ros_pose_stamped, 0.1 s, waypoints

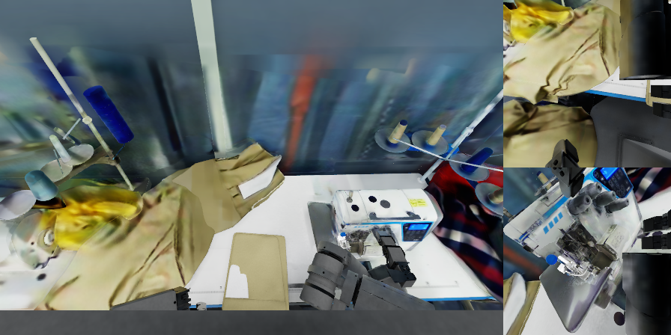R 303 -372 153, 97 -13 -22, 21 -8 97, 116, tips -104 -17 160, -175 -140 145, -155 -165 147, -51 -80 43, -35 -101 41. L 94 233 151, 17 51 -85, 86 -49 -12, 139, tips -106 17 159, -183 167 132, -160 190 133, -47 83 40, -29 104 40. Base. Camera 33 1 852, 65 0 -76, 0 -100 0
right_pose: {position: {x: 0.3035, y: -0.3721, z: 0.1533}, orientation: {x: 0.601, y: 0.500, z: 0.421, w: 0.461}}
right_gripper: {position: 0.1157}
right_thumb: {thumb_x: -0.1040, thumb_y: -0.0166, thumb_z: 0.1600}
right_index: {index_x: -0.1752, index_y: -0.1404, index_z: 0.1452}
right_middle: {middle_x: -0.1546, middle_y: -0.1646, middle_z: 0.1465}
right_ring: {ring_x: -0.0509, ring_y: -0.0797, ring_z: 0.0431}
right_little: {little_x: -0.0350, little_y: -0.1014, little_z: 0.0412}
left_pose: {position: {x: 0.0942, y: 0.2330, z: 0.1512}, orientation: {x: -0.838, y: -0.470, z: -0.205, w: 0.187}}
left_gripper: {position: 0.1391}
left_thumb: {thumb_x: -0.1056, thumb_y: 0.0175, thumb_z: 0.1587}
left_index: {index_x: -0.1829, index_y: 0.1668, index_z: 0.1320}
left_middle: {middle_x: -0.1604, middle_y: 0.1903, middle_z: 0.1334}
left_ring: {ring_x: -0.0466, ring_y: 0.0835, ring_z: 0.0403}
left_little: {little_x: -0.0286, little_y: 0.1035, little_z: 0.0402}
base: {forward: 0.0000, left: 0.0000, turn_left: 0.000}

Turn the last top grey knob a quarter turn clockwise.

right_pose: {position: {x: 0.3015, y: -0.3741, z: 0.1493}, orientation: {x: 0.598, y: 0.499, z: 0.420, w: 0.465}}
right_gripper: {position: 0.1136}
right_thumb: {thumb_x: -0.1043, thumb_y: -0.0161, thumb_z: 0.1602}
right_index: {index_x: -0.1738, index_y: -0.1392, index_z: 0.1458}
right_middle: {middle_x: -0.1533, middle_y: -0.1634, middle_z: 0.1471}
right_ring: {ring_x: -0.0512, ring_y: -0.0799, ring_z: 0.0422}
right_little: {little_x: -0.0353, little_y: -0.1015, little_z: 0.0404}
left_pose: {position: {x: 0.0940, y: 0.2332, z: 0.1512}, orientation: {x: -0.840, y: -0.467, z: -0.202, w: 0.188}}
left_gripper: {position: 0.1377}
left_thumb: {thumb_x: -0.1055, thumb_y: 0.0173, thumb_z: 0.1588}
left_index: {index_x: -0.1818, index_y: 0.1659, index_z: 0.1328}
left_middle: {middle_x: -0.1599, middle_y: 0.1897, middle_z: 0.1338}
left_ring: {ring_x: -0.0469, ring_y: 0.0837, ring_z: 0.0394}
left_little: {little_x: -0.0289, little_y: 0.1038, little_z: 0.0392}
base: {forward: 0.0000, left: -0.0001, turn_left: -0.002}
